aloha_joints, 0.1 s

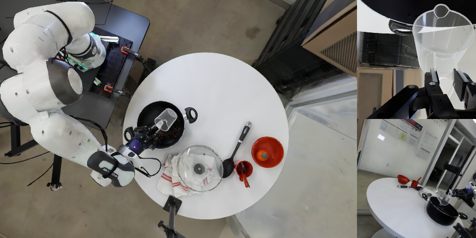R joints -59 41 7 -117 53 105 -158, 419 -208 213, 38 83 -40, -91 41 -2, 24. Camera 517 -188 1333, -2 5 -100, 93 37 0
[-1.024, 0.716, 0.121, -2.041, 0.920, 1.831, -2.764, 0.27]

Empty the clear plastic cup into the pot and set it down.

[-1.025, 0.730, 0.132, -2.017, 0.891, 1.784, -2.756, 0.00]
